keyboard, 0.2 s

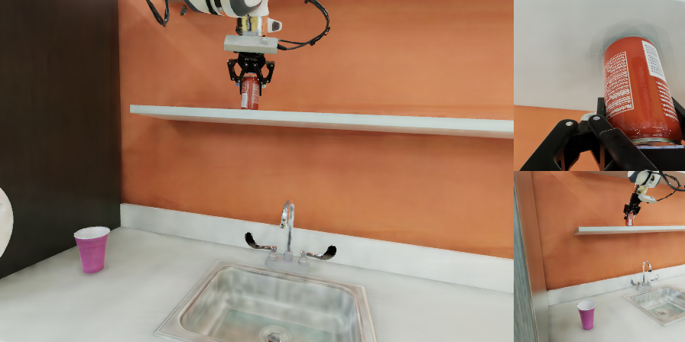R -26 -122 865, 2 86 52, -100 -1 7, 58. Camera 450, 1 15 99, 100 -6 0

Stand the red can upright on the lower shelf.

> x40
